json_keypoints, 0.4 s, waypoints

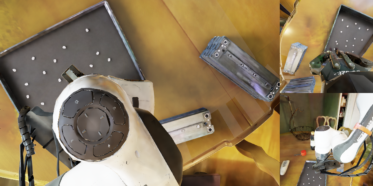R 526 219 41, 0 0 -100, 69 73 0, 22. Camera 583 223 681, -9 -15 -98, 2 -99 15
{"arm": {"points": [525.6, 219.7, 161.5, 511.1, 204.0, 41.5, 540.2, 234.7, 41.4]}}

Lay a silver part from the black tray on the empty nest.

{"arm": {"points": [540.0, 224.7, 135.7, 525.6, 209.3, 15.7, 554.4, 239.7, 15.7]}}
